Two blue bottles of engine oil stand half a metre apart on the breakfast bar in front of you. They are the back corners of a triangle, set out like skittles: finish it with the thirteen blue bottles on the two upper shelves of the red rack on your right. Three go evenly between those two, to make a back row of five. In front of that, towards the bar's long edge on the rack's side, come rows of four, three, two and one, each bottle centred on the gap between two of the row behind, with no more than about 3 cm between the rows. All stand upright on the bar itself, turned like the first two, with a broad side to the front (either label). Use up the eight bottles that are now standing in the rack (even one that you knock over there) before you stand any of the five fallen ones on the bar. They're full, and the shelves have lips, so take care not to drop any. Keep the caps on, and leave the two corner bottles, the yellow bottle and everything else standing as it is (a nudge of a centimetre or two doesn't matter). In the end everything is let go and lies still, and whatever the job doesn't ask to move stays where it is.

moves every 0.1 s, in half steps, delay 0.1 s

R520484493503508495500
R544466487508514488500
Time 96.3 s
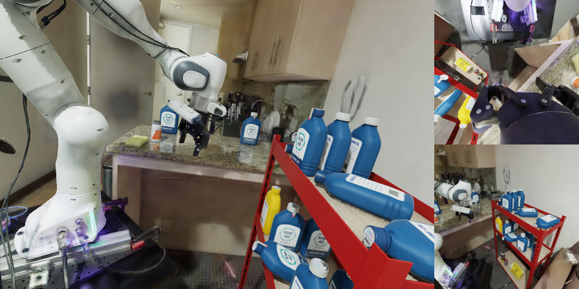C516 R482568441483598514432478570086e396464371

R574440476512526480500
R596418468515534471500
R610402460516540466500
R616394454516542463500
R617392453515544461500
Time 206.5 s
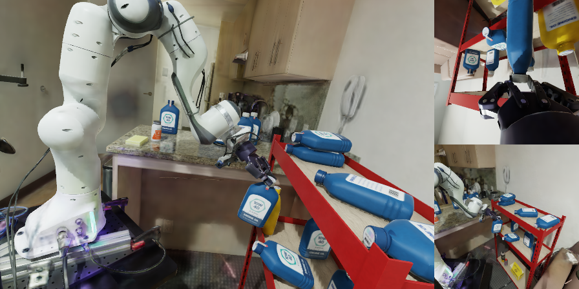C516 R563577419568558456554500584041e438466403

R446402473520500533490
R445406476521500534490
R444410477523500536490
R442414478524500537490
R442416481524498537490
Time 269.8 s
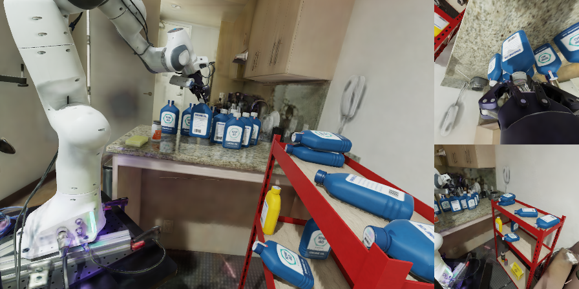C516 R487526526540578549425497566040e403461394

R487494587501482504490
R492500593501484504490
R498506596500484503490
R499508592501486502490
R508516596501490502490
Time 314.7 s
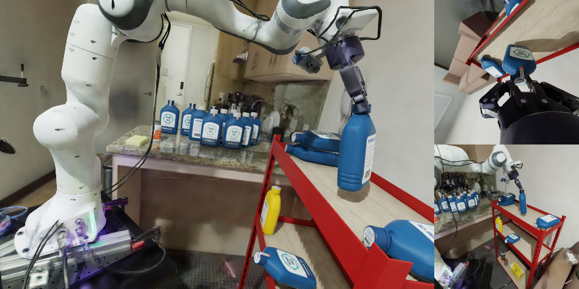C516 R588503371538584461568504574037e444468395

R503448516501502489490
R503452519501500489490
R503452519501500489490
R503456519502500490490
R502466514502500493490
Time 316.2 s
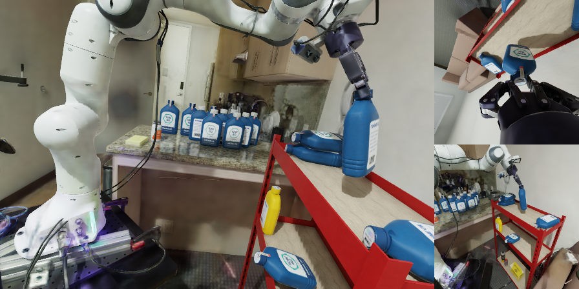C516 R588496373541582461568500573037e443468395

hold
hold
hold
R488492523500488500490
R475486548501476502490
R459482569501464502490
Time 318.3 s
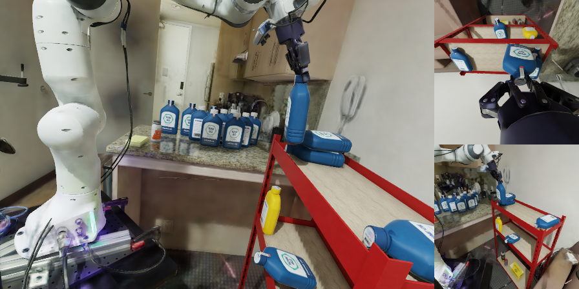C516 R565490416549587493505505600037e418461395

R436520583501460510490
R435524584500460513490
R435532584500460513490
R436538583500460513490
R438542581499460511490
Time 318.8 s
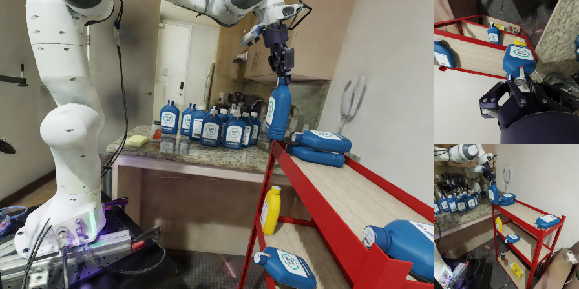C516 R556493432544590502483506598037e415461395

R450532558501470510490
R451530560499468508490
R451530563501464507490
R451530563501462507490
R449534572501458507490
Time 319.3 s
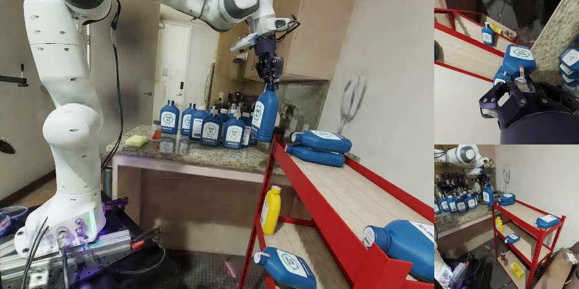C516 R550500444539592507464508593037e414461395

R447534576502454506490
R455528567503460503490
R454530570503458503490
R458530575503454500490
R465524564504460502490
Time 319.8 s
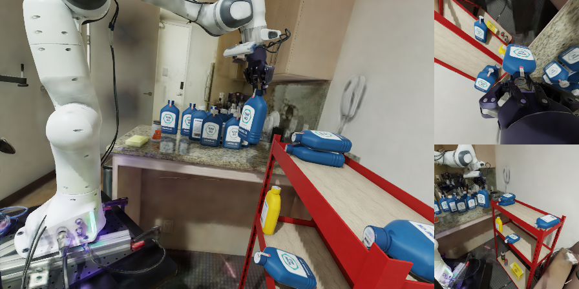C516 R542506457533593514442509581037e413461396

R464526569506458500490
R465530574506454500490
R474524562506462500490
R473528570506458500490
R471530577506454500490
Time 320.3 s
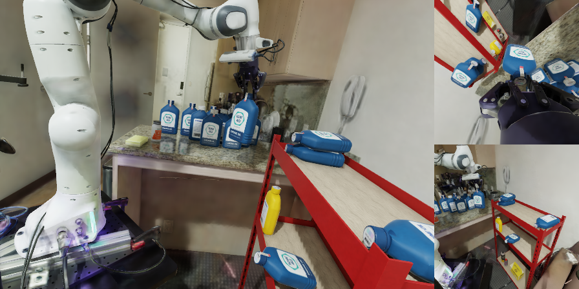C516 R536511469528594520424509564037e414461397

R478524563507462499490
R474528572507458499490
R472528576507454499490
R478522561507464499490
R474524569507460499490
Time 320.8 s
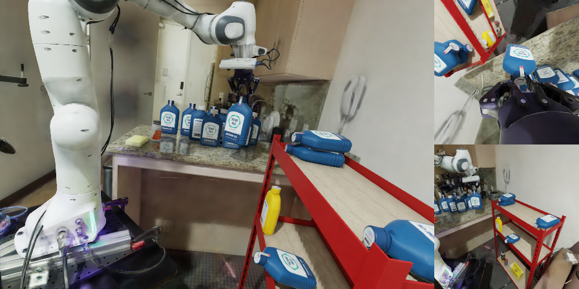C516 R532516480522594526410509543037e416461398

R472526576507454499490
R479518562507464499490
R477520569508460501490
R476522578508454501490
R473524589508448501490
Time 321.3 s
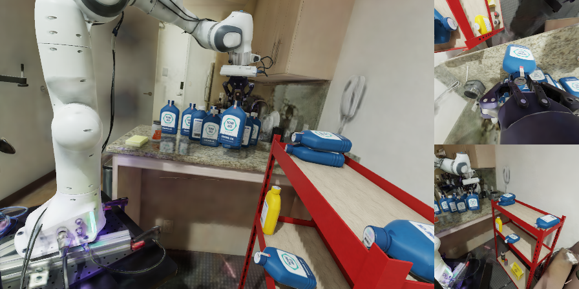C516 R526521491515594531403509520037e419461401

R472524597508446501490
R476528602508450501490
R477528603508454501490
R488520581507466502490
R494520576507478502490
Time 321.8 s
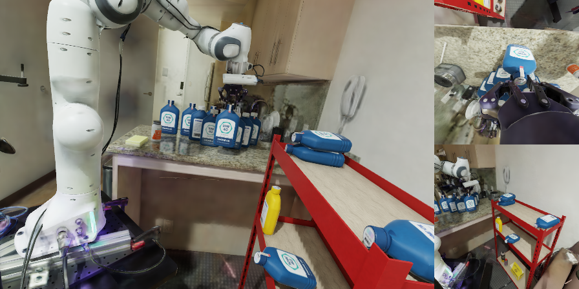C516 R521528506506594534401509491037e424463406

R498518569508486504490
R500516565510490502490
R501522554510492502490
R502524540507496502490
R502522530507496502490
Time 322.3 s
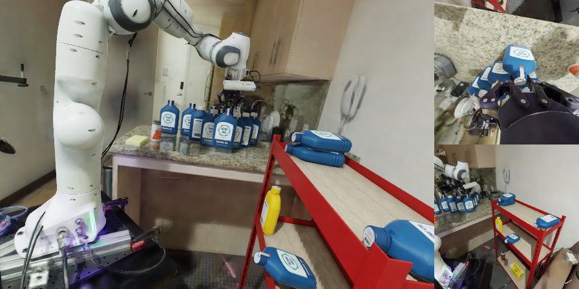C516 R520535515503594535402509483037e429465411

R501518523507498502490
R501510520507498502490
R500508516507498502490
R498508513507498502490
R498510513507498502490
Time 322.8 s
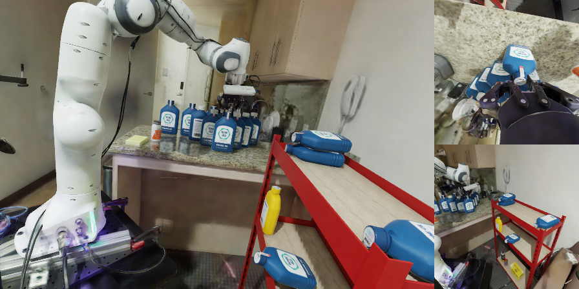C516 R520538517502594535402509482037e431466413

R495514512507498502490
R493510511507498502490
R492506509507500502490
R491504508507500502490
R491504508507500502490
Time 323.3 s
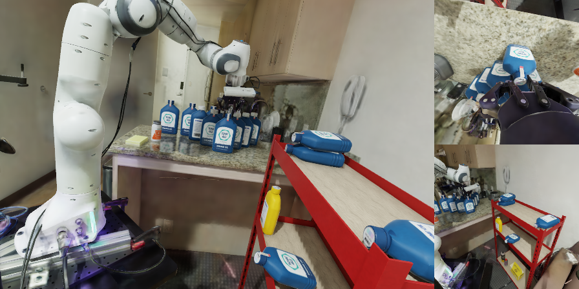C516 R521540517502594535402509482037e432466413

R491504508507500502490
R491504508507500502490
R491504505
R492504499
R493504495
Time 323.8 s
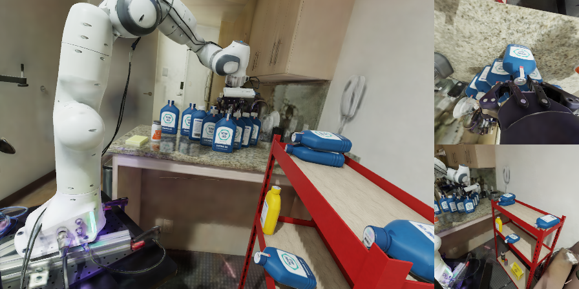C516 R521540519502593538402509483037e432466413

R494504492
R495504494
R495504494
R496504495
R496504495
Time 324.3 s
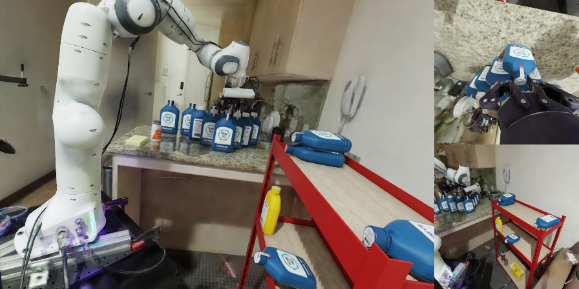C516 R520540519502592539402510482037e431466413

R497504497
R497504497
R497502497
R499502498
R499502498498500501537
R500500497498500501537
R500498497498500501537
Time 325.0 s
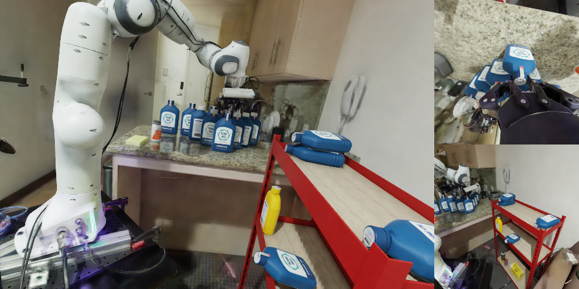C516 R520540519502592538402509482040e431466413

R500496497498500501530
R501470489498500501521
R502444480498500501513
R510418463500508500500
R520400449500516500500
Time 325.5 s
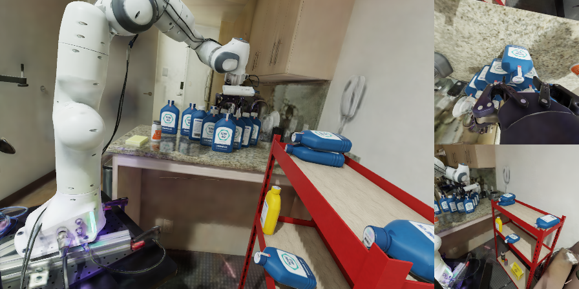C516 R519536517501592538402509482073e429465411

R536424438501532502500
R548454433500544503500
R557486431500552503500
R560508428497556503500
R563514426497558500500
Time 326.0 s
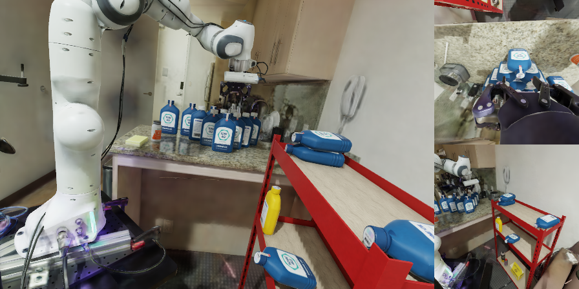C516 R524523505507592539400507503073e425463406

R564512424497560500500
R565508422499560498500
R568506419500560497500
R569504418500558497500
R568504416500558497500
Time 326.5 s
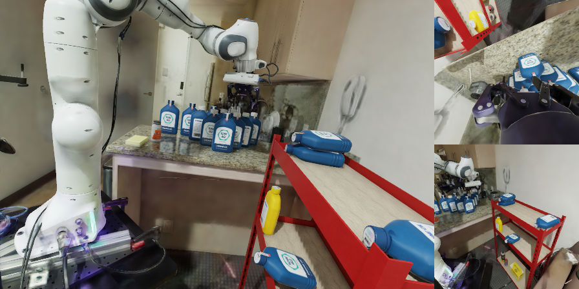C516 R535525491518592535408504538073e423462403

R554504436499544496500
R555504438499542496500
R558504435499542496500
R558504438499538496500
R562504431499540496500
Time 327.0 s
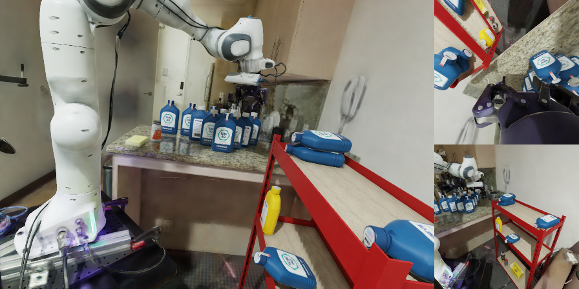C516 R544525479526592530422502562073e422462401

R566504426500542494500
R561502436499538496500
R562504431499542496500
R567502430499544496500
R560504441498538494500
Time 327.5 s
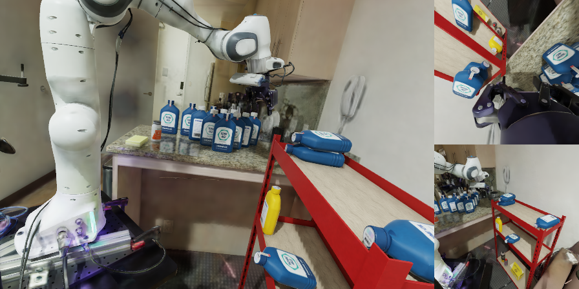C516 R553525464533591523441500581073e423462399

R566504439499540493500
R571506435500544494500
R563508447499538496500
R567508446499538496500
R568506450498538494500
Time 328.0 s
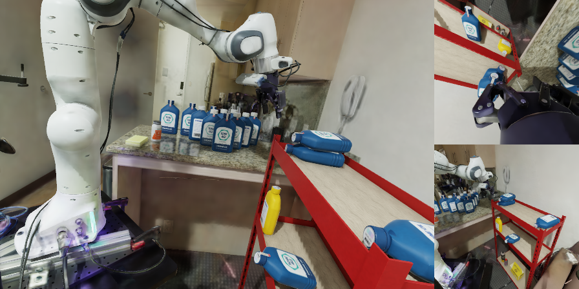C516 R560525452538591516462499593073e424462398

R568504453498536494500
R559502468498526494500
R556500473498524494500
R556500476496522495500
R554500478496520495500
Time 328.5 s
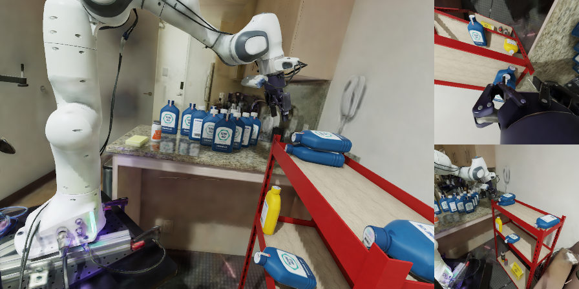C516 R565525445540591511477498597073e425462398

R551500480496518495500
R550502481496516495500
R547500484496514495500
R545500485496514495500
R545500485496514495500
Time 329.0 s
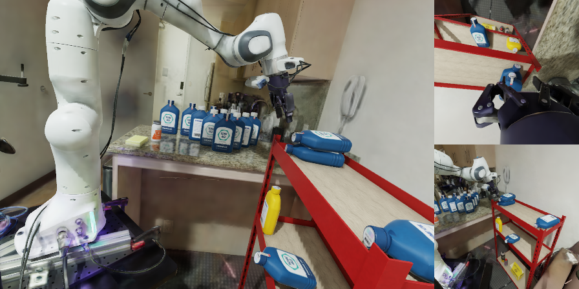C516 R568525441542591508487498599073e427463399

R542500488495512497500
R540502492495508497500
R536502496495504497500
R533502498495504497500
R531502500495504497500
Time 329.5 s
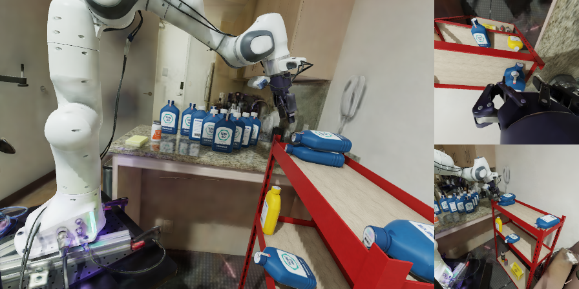C516 R570525440542590506491497600073e428463399

R531500500495502497500
R527502501
R521502503
R513502502
R504498502
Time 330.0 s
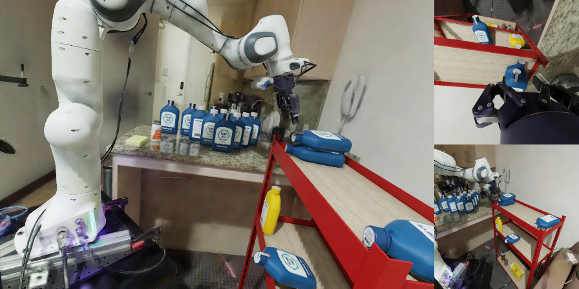C516 R574526439543590504492500600073e431464400

hold
R494496500
R494498500
R494500500
R493500498
R493500498
R493500498
R493500498
R493500498
R493500498
R493502498
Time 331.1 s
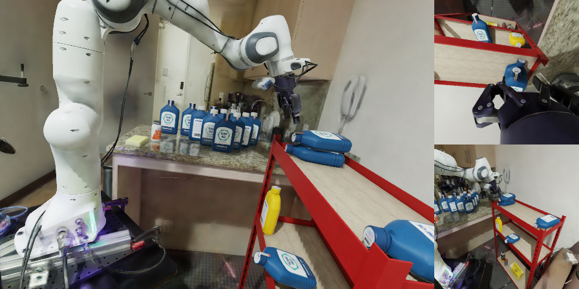C516 R575525440544590504492500600073e432464400

R493502498
R494504500
R497502500
hold
hold
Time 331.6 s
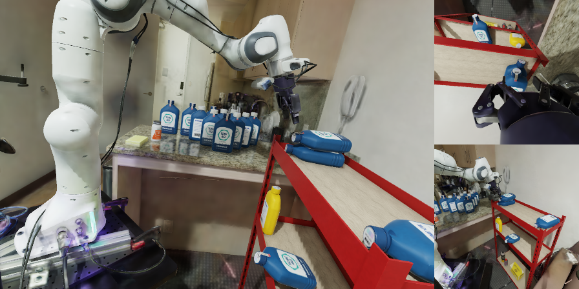C516 R574525439544590504492500600073e431464400

hold
R513524502
R524546503500502500500
R525544502
R535552504
R539550503
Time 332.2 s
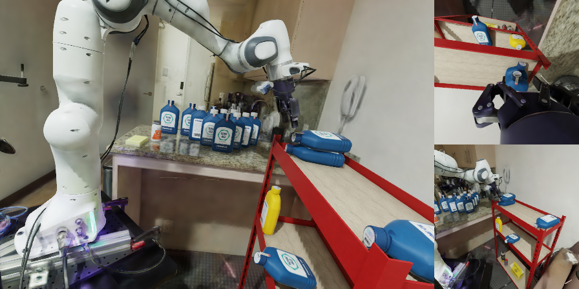C516 R574530439542591503492500600073e433464401

R541548505
R535536504
R532530504
R529524504
R528522505
